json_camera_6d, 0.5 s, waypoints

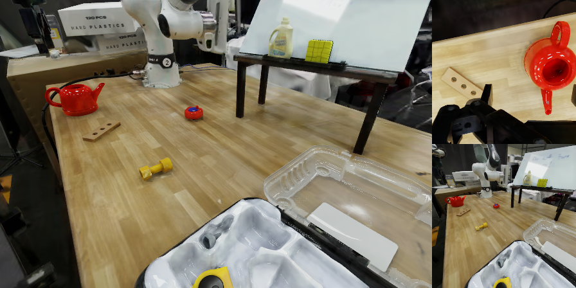R -470 -259 651, 3 86 51, -39 -46 79, 84. Camera 318, 0 -86 -51
{"arm": {"position": [-0.470, -0.259, 0.651], "rotation": [-0.919, 0.223, -0.324, -0.393, -0.465, 0.794], "gripper": 0.084}}

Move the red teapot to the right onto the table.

{"arm": {"position": [-0.549, -0.257, 0.741], "rotation": [-0.956, 0.145, -0.257, -0.294, -0.483, 0.825], "gripper": 0.084}}
